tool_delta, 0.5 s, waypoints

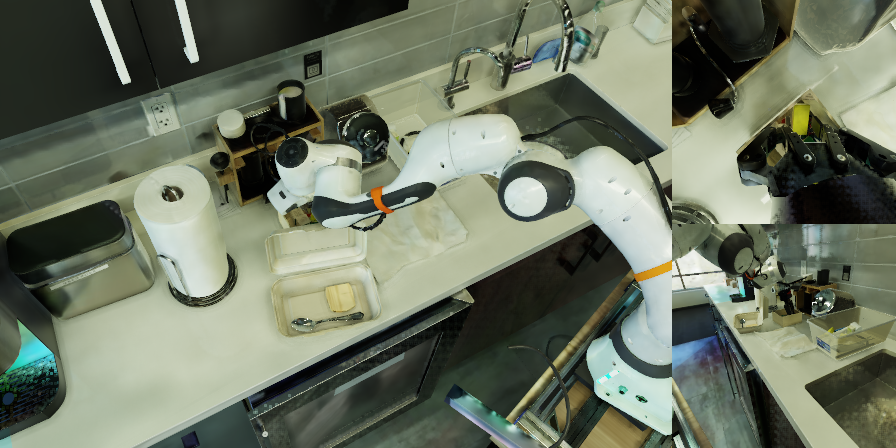R -45 1133 862, 11 95 29, 98 -6 -20, 44. Camera 1164, 0 81 59, 100 0 0

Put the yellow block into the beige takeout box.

R500499501501500500460
